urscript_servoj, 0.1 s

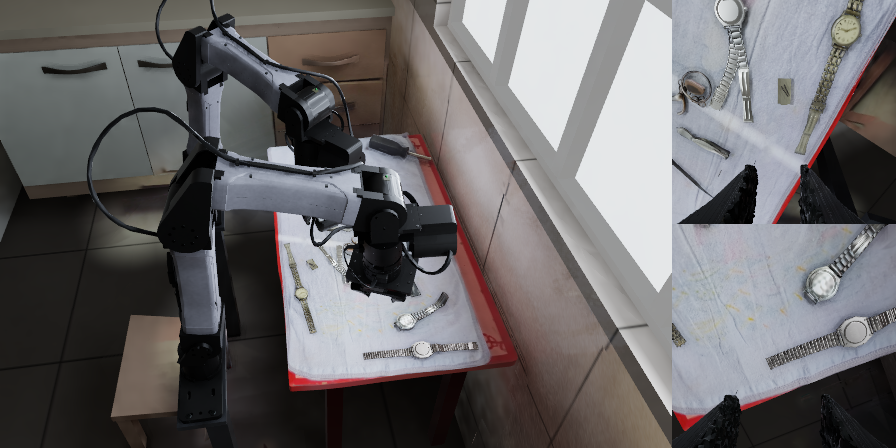R joints -6 95 84 -74 -14 -72, 315 -222 161, 10 23 -97, 91 -42 0, 41. L joints -47 102 89 -77 0 22, 225 -8 145, 0 1 -100, -94 -35 0, 24. Camera 149 -784 884, 11 71 -70, 99 -15 1
servoj([-0.1119, 1.6524, 1.4589, -1.2948, -0.2382, -1.2488]) # right
rq_move(143) # right
servoj([-0.8219, 1.7795, 1.5600, -1.3480, -0.0024, 0.3879]) # left
rq_move(191) # left

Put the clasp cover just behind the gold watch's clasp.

halt
